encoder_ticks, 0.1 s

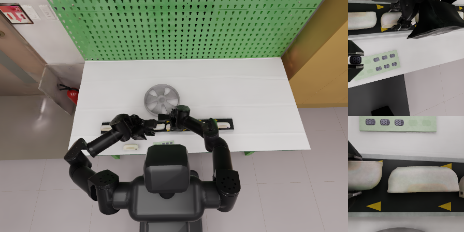R joints -62 -7 100 -50 -22 32 47, 492 -19 67, -2 18 -98, 100 5 -1, 39. L joints -41 51 -63 -112 8 36 -63, 388 111 202, -8 -49 -87, -99 16 0, 12. Camera -23 -20 1427, 40 -1 -92, 0 -100 1
1347,1973,3186,1481,1800,2411,2580,39,1581,2629,1328,779,2140,2461,1337,12

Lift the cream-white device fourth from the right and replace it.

1310,1916,3166,1370,1771,2475,2579,0,1581,2629,1328,779,2140,2461,1337,0
